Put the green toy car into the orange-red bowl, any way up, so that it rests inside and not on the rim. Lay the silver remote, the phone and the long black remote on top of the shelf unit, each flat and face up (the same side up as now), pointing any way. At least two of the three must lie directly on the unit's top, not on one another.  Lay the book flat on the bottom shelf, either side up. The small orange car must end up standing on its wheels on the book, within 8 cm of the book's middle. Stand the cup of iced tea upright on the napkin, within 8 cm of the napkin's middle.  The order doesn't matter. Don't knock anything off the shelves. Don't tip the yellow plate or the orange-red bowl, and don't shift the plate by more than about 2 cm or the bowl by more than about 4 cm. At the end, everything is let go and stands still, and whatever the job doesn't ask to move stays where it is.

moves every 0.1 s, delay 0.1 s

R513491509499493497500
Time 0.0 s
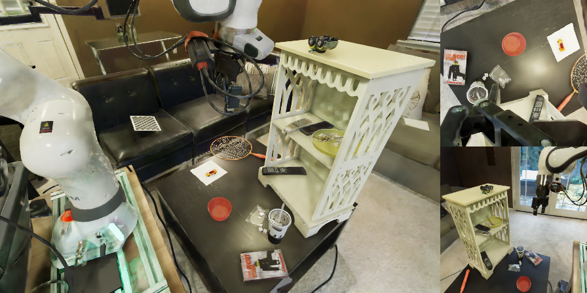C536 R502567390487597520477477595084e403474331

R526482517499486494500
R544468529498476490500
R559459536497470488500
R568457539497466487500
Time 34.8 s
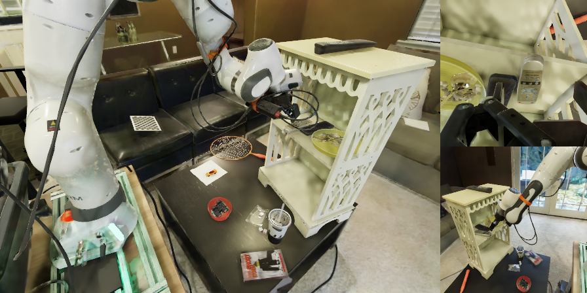C536 R567607444542586531440501580076e464489372

R519526517
R514514512
R509507509
R506504507
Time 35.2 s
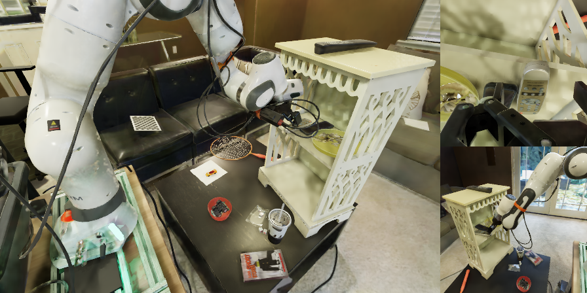C536 R572615447542585531440501580076e470496376

R504504506
R503505506
R502506505
R502505504
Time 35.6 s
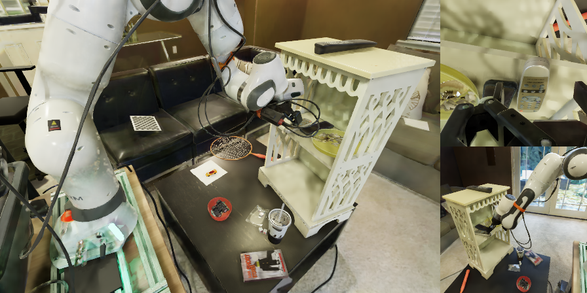C536 R572615448543585531441500581076e470497377

R502504502
R502501500
hold
R500499498
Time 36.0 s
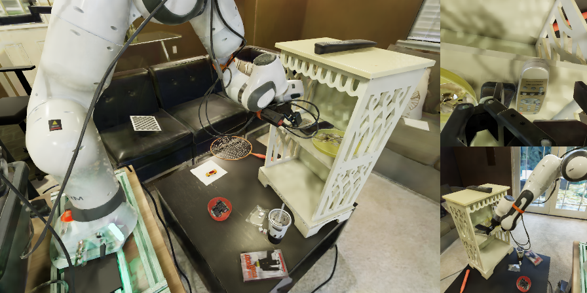C536 R573616449543585531441500581076e471498378

R499499499
R498499499
R498499499
R498499499
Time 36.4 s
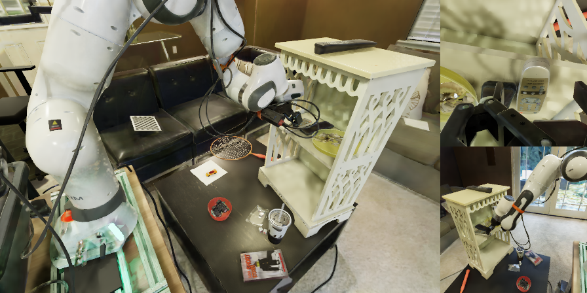C536 R573616449543585531441500581076e471498378

R498499498
R499499498
R499499498
R499499498
R499499498
R498499498
R498499498
R498499498
R498499499
R503508503
R508517507500498500500
R513524511
R517530515
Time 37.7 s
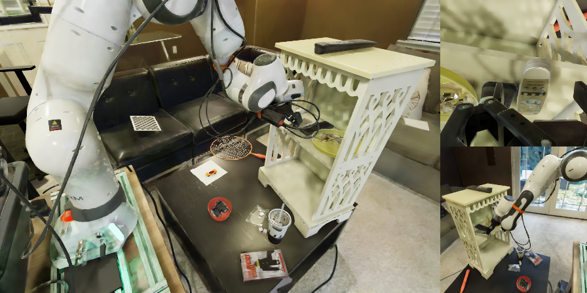C536 R573617449542585531441500580076e472499378

R519528516
R518524516
R514516514
R512510512
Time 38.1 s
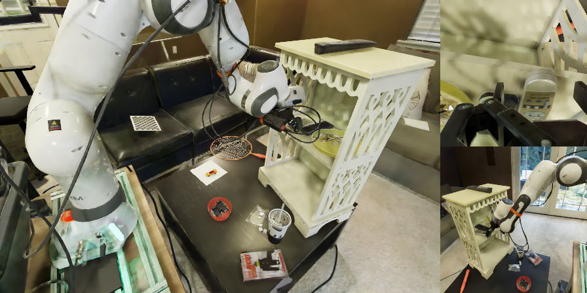C536 R575623450542586530440501580076e475503380

R509506510
R508505509
R507505508
R506506508
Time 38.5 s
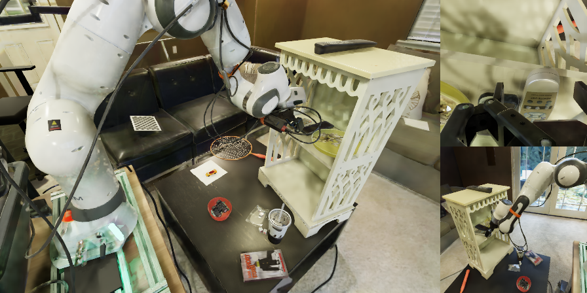C536 R577624451542585531440500580076e476504381

R505506507
R504505505
R503503503501499500460
R502500501501499500460
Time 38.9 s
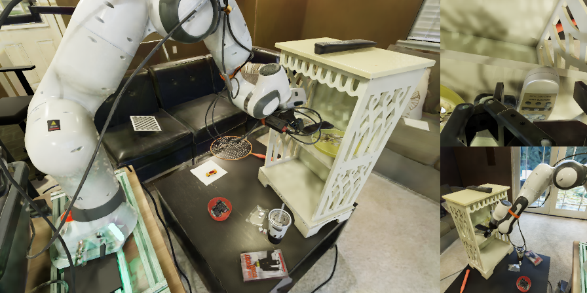C536 R578625453542585532440500580075e477506381

R501498500500499500460
R500498499500500499460
R498498500500500500460
R497499500500500500460
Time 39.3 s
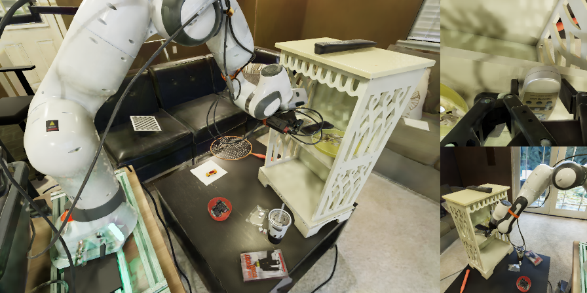C536 R579625453542585532439500579044e478507380

R498499500500500500460
R498499500500500500460
R498499500500500500460
R498499500
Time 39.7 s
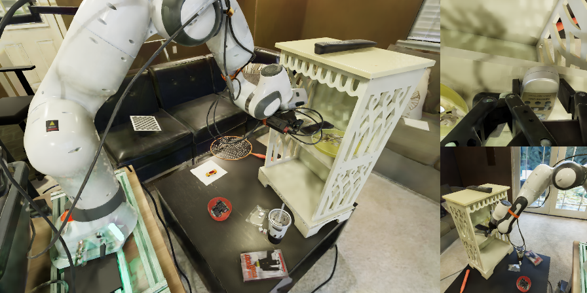C536 R579625453542585532439500579042e478507380

R498499500
R498499500
R498499499
R498499499
R498499499
R498499499
R498499499
R498499499
R498499499
R499499499
hold
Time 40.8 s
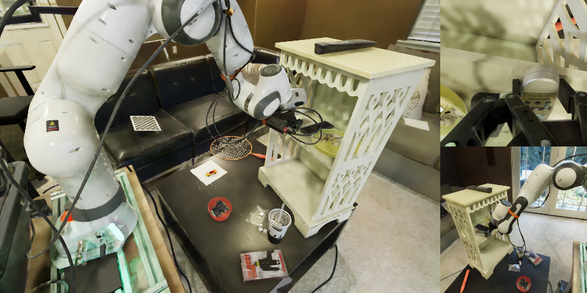C536 R578625454542585533439500579042e478507380

hold
hold
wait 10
R492487497
R484473494
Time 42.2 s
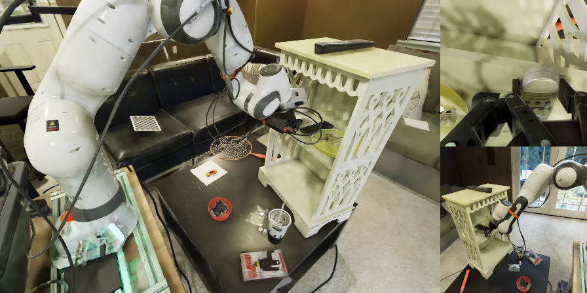C536 R578625453542585532439500579042e477506380

R465455490500499500490
R449441486500498501490
R434433482
R425430479499498502490
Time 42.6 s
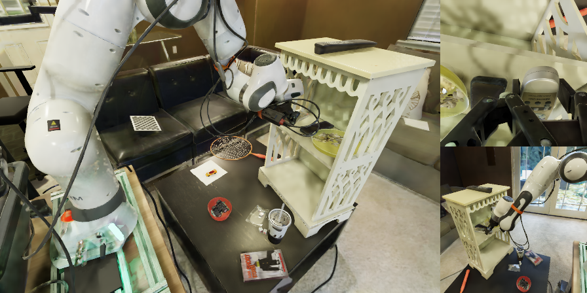C536 R572614453543584534438500578042e470497377

R420430477499498502490
R419431476499498503490
R422430476
R426429476500499502490
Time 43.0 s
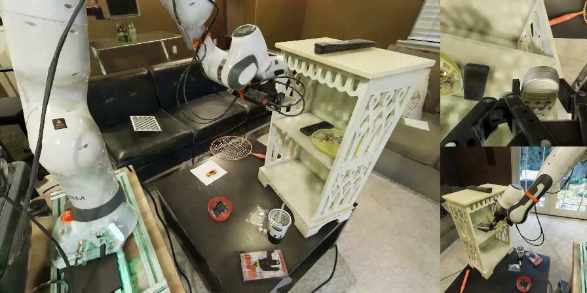C536 R551593449540585535435500576042e451481367

R433425476500499500490
R439422477500499500490
R449417480
R458412483500500498490
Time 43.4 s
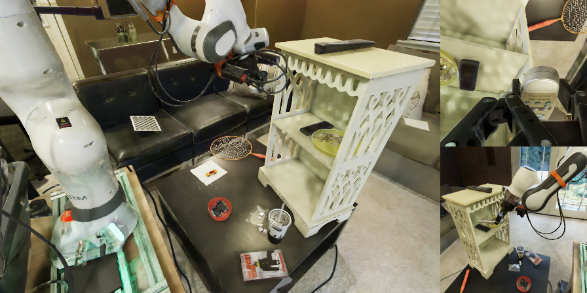C536 R533572444538585536433498575042e431472351

R474407490
R488406495500502497490
R512410505500504497490
R531415515500505497490
